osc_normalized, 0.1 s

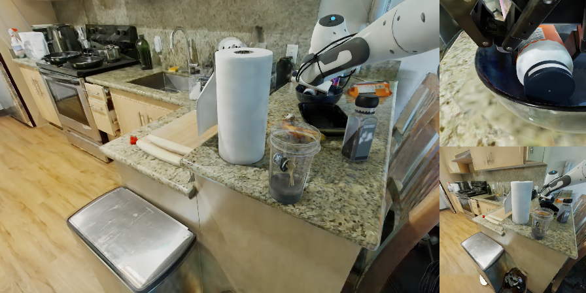R 804 -303 45, 33 -44 -84, -93 -30 -20, 51. Camera 259 585 378, 69 -50 -52, -60 -80 -2

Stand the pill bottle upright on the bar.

[-0.041, -0.022, 0.060, 0.074, -0.037, -0.063, 0.77]
